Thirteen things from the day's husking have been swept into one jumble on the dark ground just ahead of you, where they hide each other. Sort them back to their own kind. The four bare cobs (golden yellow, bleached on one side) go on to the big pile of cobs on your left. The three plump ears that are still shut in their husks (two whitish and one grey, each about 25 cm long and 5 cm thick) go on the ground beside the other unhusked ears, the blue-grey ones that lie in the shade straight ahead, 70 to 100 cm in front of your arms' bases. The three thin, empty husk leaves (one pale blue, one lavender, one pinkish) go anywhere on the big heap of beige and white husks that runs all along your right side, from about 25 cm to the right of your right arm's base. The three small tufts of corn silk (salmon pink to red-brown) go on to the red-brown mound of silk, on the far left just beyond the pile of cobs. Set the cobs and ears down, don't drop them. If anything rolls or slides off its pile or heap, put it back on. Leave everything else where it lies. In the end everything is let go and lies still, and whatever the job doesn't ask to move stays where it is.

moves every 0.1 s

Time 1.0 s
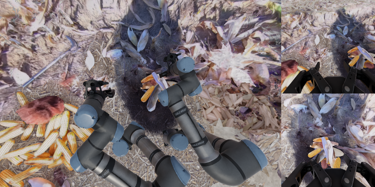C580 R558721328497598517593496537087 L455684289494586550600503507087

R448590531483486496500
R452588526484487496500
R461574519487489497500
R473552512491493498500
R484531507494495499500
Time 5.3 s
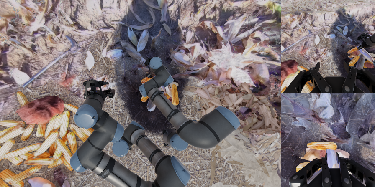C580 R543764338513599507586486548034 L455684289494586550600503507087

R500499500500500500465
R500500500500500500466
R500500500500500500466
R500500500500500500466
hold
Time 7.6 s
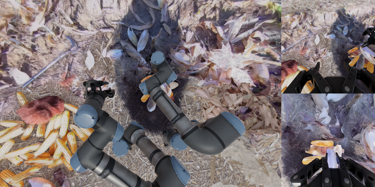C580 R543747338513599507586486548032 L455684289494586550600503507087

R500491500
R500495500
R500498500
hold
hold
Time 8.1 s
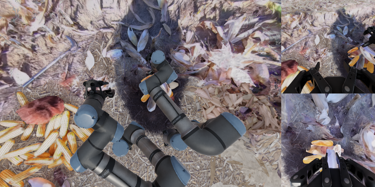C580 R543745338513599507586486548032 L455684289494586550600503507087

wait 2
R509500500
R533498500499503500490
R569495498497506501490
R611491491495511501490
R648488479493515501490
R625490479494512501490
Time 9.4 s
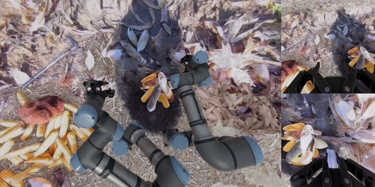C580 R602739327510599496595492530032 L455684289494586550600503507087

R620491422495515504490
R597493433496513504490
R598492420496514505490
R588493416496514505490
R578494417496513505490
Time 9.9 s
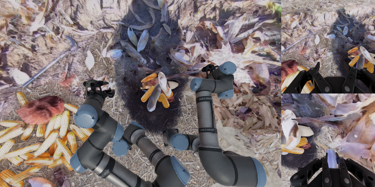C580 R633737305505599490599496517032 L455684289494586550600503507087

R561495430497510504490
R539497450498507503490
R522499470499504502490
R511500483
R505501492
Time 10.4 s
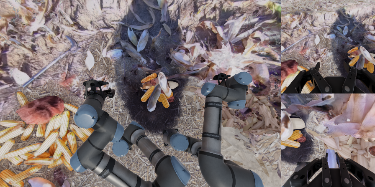C580 R646735291502599488600499509032 L455684289494586550600503507087

R502501496
R501501498
hold
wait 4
R501506500
R503512500501500500490
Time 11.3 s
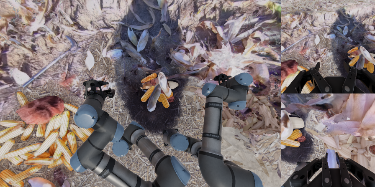C580 R646736290501599488600500509032 L455684289494586550600503507087

R505517500
R506521501502500500490
R507522501
R506519501
R507520500502500500490
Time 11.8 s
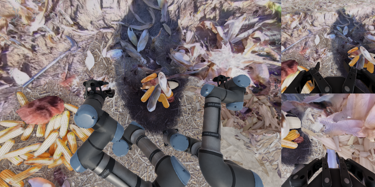C580 R648742290501599489600500509032 L455684289494586550600503507087

R507520500
R507522500503500500490
R507523500
R508524500503500501490
R507520501
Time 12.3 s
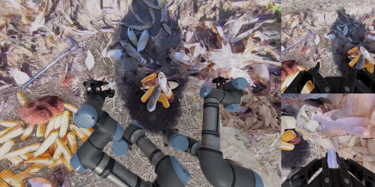C580 R650748290501600492600500509032 L455684289494586550600503507087

R505516501
R503513501
R502511500
R501510500
R501509500
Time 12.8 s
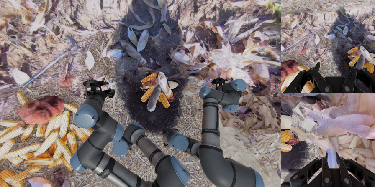C580 R651752290500600493600500509032 L455684289494586550600503507087

R500509500
R500507500500500500522
R500505501500500500522
R500503501500500500522
R500501501500500500522
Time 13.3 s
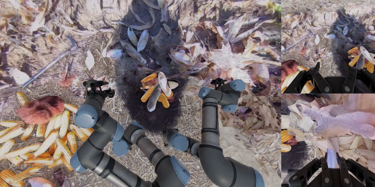C580 R651754290500600493600500509045 L455684289494586550600503507087

R500501501500500499517
hold
hold
hold
hold
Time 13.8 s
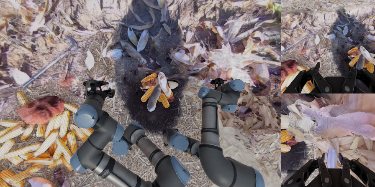C580 R651754291501600493600500509054 L455684289494586550600503507087

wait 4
R500493500
R500487500
R500482501
R500477502
R500476502
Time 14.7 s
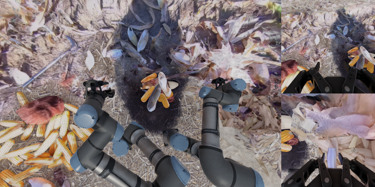C580 R651751291501600493600500509054 L455684289494586550600503507087

R500476502
R498476501499500503516
R497475500498500505516
R495475499497501507516
R495477499496501507516
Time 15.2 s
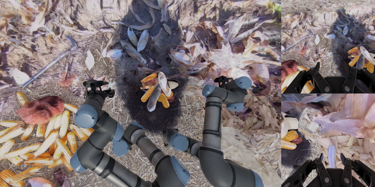C580 R650743291498600491600503509069 L455684289494586550600503507087

R495477499495501508520
R495477498495500508517
R494477498495500508517
R495478498495500508517
R496484499496500506500
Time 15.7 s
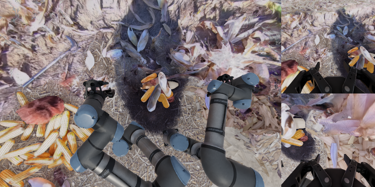C580 R648737290490599486599511508087 L455684289494586550600503507087

R497489499498500504500
R499494500
R499497500
hold
hold
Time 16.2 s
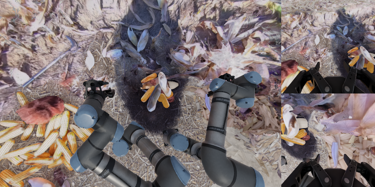C580 R648734290488598485599514508087 L455684289494586550600503507087

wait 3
L501501501500501500500
L505505504498504501500
L510511508496510503500
L518519513493517505500
L527527519491524508500
L537535523489531510500
L547543528487538513500
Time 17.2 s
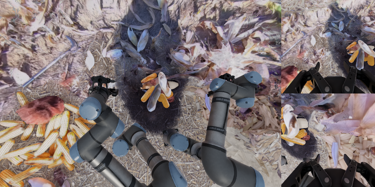C580 R648734290487598485599514508087 L461689294498589545599508488087

L559550530485544515500
L570556531484549518500
L583562530484554520500
L594567527484558522500
L606571521484562524500
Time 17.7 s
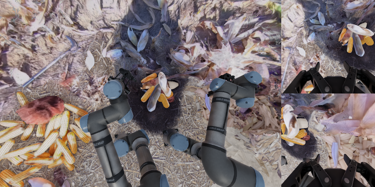C580 R648734290487598485599514508087 L482706303500596530577519439087

L584555514488548519500
L591557507489550520500
L598559500490552521500
L610565492490558524500
L589552491493547519500
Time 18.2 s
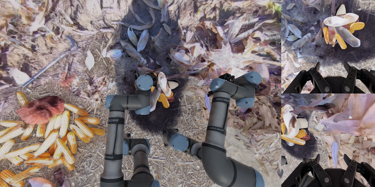C580 R648734290487598485599514508087 L511724306492598520528521406087

L594554482493549521500
L597555473494550521500
L604558464495553523500
L582546469496542519500
L582546462497543519500
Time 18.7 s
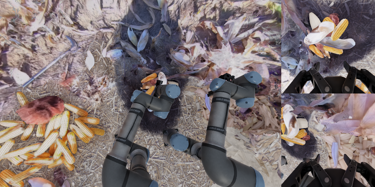C580 R648734290487598485599514508087 L539740298481596521474515405087

L578544458498542519500
L578544452498543519500
L574543450499541519500
L565538451500537517500
L552531458500530514500
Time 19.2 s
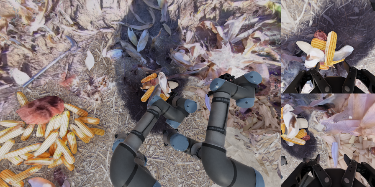C580 R648734290487598485599514508087 L562752285473592529436505424087

L538523467500522510500
L524515478500514507500
L513509487500508504500
L507505493500504502500
L503503497
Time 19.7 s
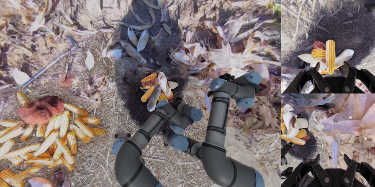C580 R648734290487598485599514508087 L569757279471590533425500434087

L501502499
hold
hold
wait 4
L499505500500500500488
L499511501500500500488
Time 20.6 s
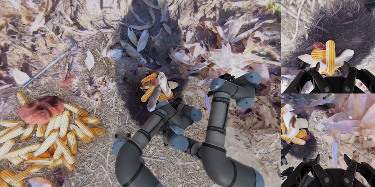C580 R648734290487598485599514508087 L569758279471590533424500435087

L498517502500500500488
L497521502
L497523503
L497524503
L497521503
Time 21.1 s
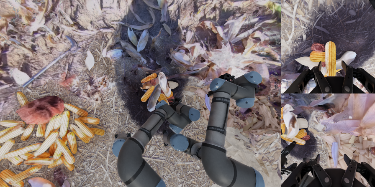C580 R648734290487598485599514508087 L569764279471590533424500435075

L496521504
L495521505
L494521507
L493522508
L493522508
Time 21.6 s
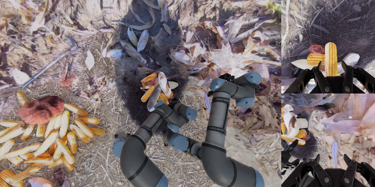C580 R648734290487598485599514508087 L567770281471590533424500435075

L493522508
L494520507
L494517507
L495515506
L496513505
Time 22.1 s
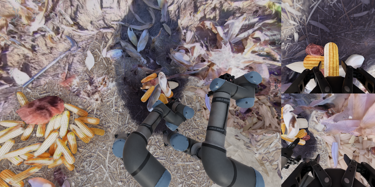C580 R648734290487598485599514508087 L565776283471590533424500435075

L498508503
L499503501
L500500500500500500490
L501497499500500500490
L501496499500500500479
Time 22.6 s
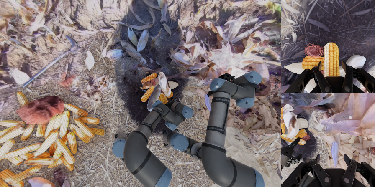C580 R648734290487598485599514508087 L565777283471590533424500435070

L501496499500500500479
L502496499500500500460
L502496500500500499460
L501497500500500500460
L501498501500500499460
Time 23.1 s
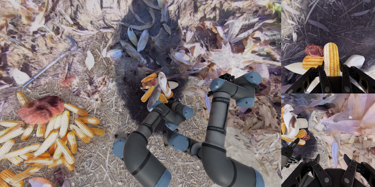C580 R648734290487598485599514508087 L565776283471590533424499435052

L501498501500500500460
L501499500500500500460
L500500500500500500460
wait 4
L501495498
L502490496
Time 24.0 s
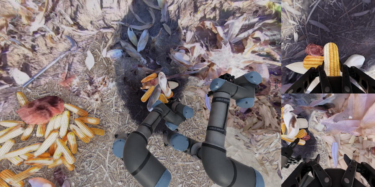C580 R648734290487598485599514508087 L565776283471590533424500435052

L503484494
L505480493
L505478492
L505477492
L505476492
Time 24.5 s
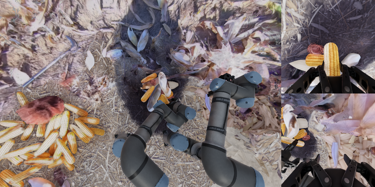C580 R648734290487598485599514508087 L567770281471590533424500435052

L505479493
L504479495
L502478497
L501477499
L501475500
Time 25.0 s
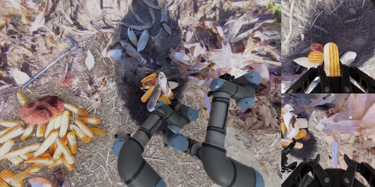C580 R648734290487598485599514508087 L567764279471590533424500435052

L501475500
L501474500
L500479500
L500479501
L500479501
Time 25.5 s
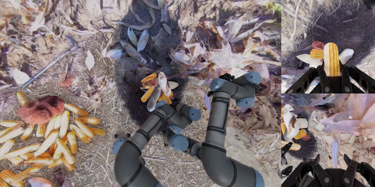C580 R648734290487598485599514508087 L567757279471590533424500435052

L500477501
L500476501
L500475501
L500474500
L500479500
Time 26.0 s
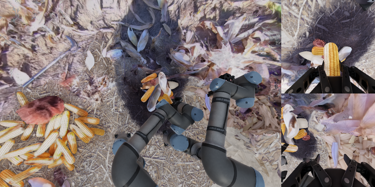C580 R648734290487598485599514508087 L568751279471590533424500435052

L500479500
L500478501
L500477501
L500475501
L500475501
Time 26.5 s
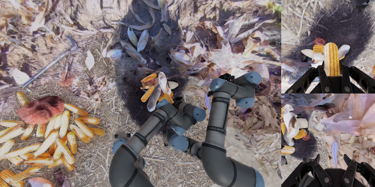C580 R648734290487598485599514508087 L568744279471590533424500435052

L500474501
L500479501
L500485500
L500491500
L500495500
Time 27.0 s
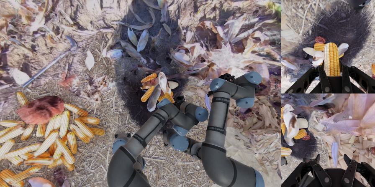C580 R648734290487598485599514508087 L568739279471590533424500435052

L500497501
L500498501
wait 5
L499500501
L495501504500498500490
L488502510499496499490
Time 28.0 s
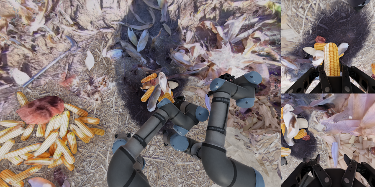C580 R648734290487598485599514508087 L567738280471590533424500435052

L479503517499493499490
L470505524498490498490
L460506531497486497490
L449507537496483496490
L439508541496480496490
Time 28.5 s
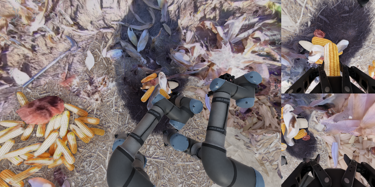C580 R648734290487598485599514508087 L558739288470591528432500426052

L428509544495477495490
L418510545495475494490
L408511545495472493490
L399512543495470492490
L390512540495467491490
